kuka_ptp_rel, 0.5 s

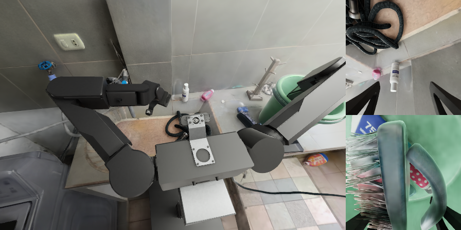R joints 41 123 27 -79 3 22 -24, 375 -677 71, 0 -21 -98, 94 34 -7, 71. L joints 105 -36 -98 129 -69 -56 52, 491 79 218, 34 -25 -91, 57 82 0, 74. Torso joints 12. Base. Camera -13 107 781, 58 -10 -81, -18 -98 0

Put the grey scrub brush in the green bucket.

R: PTP_REL {A1 0.19, A2 -0.05, A3 -0.18, A4 0.23, A5 0.00, A6 0.00, A7 0.00}
R: GRIP(89.3)
L: GRIP(74.2)
